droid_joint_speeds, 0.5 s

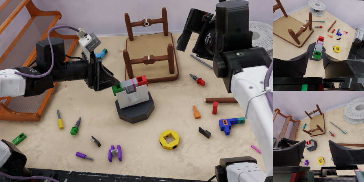R joints 10 50 49 -17 -8 26, 306 -214 276, 90 28 -32, 12 -89 -44, 88. L joints -31 75 39 14 24 1, 293 44 167, 50 -79 -35, -81 -57 15, 50. Camera -250 -196 701, 65 21 -73, 14 -98 -16

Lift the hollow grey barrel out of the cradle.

[0.00, 0.00, 0.00, 0.00, 0.00, 0.00, 0.00, 0.06, 0.02, -0.16, 0.28, 0.26, 0.12, 0.43]
